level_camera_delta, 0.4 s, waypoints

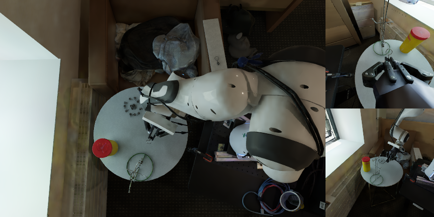R -50 940 15, -35 68 -64, -88 -1 47, 15. Camera 1011, 0 99 15, 100 0 0

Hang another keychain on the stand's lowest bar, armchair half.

R475528444485478505485
